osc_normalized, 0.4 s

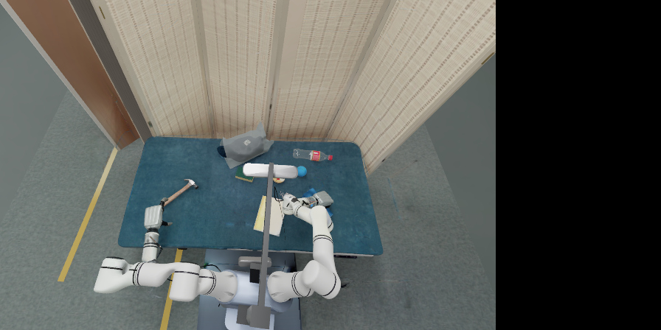R 444 -367 51, 26 18 -95, 59 -81 1, 98, tips -42 69 137, -53 157 137, -39 80 76, -54 83 61, -64 75 55. L 324 417 192, 51 -40 -77, 86 21 46, 105, tips -2 57 150, 11 154 149, 18 84 88, 28 75 77, 50 74 67. Camera -84 33 1412, 49 0 -87, 2 -100 1

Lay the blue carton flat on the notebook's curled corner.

[0.002, 0.001, -0.063, -0.003, 0.003, -0.003, -0.14, 0.018, 0.095, -0.046, -0.003, -0.080, 0.006, 0.000, 0.000, 0.000, 0.000, 0.000, 0.000, 0.000, 0.000, 0.000, 0.000, 0.000, 0.000, 0.000, 0.000, 0.000, -1.00, 0.000, 0.000, 0.000, 0.000, 0.000, 0.000, 0.000, 0.000, 0.000, 0.000, 0.000, 0.000, 0.000, 0.000, 0.000]
